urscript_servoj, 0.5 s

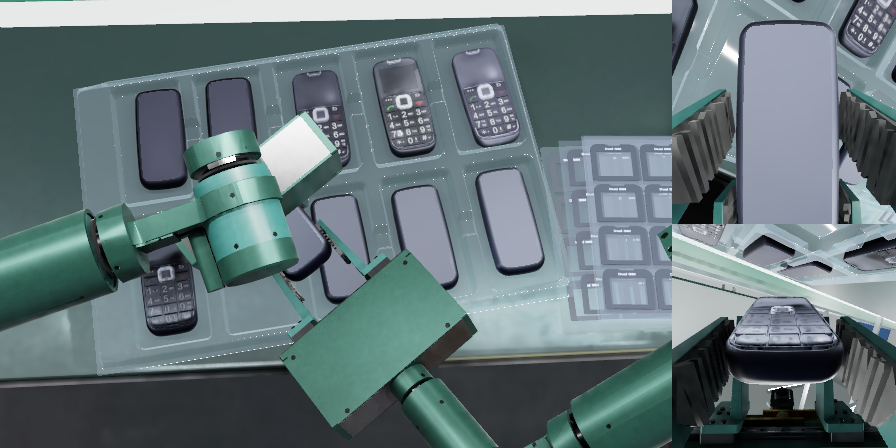R joints -49 102 -31 -63 -34 75 -73, 388 26 118, 81 54 -25, -59 78 -22, 53. L joints 40 101 -30 -62 -24 89 -110, 429 57 119, 26 -6 -96, 57 -79 21, 54. Camera 25 6 1051, 39 -1 -92, -3 -100 0
servoj([-0.8489, 1.7730, -0.5348, -1.0927, -0.5851, 1.3137, -1.2718]) # right
rq_move(85) # right
servoj([0.6991, 1.7590, -0.5212, -1.0857, -0.4273, 1.5556, -1.9160]) # left
rq_move(82) # left

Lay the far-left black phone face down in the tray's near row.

servoj([-0.8633, 1.7501, -0.4989, -1.1300, -0.6160, 1.3158, -1.3028]) # right
rq_move(27) # right
rq_move(117) # left
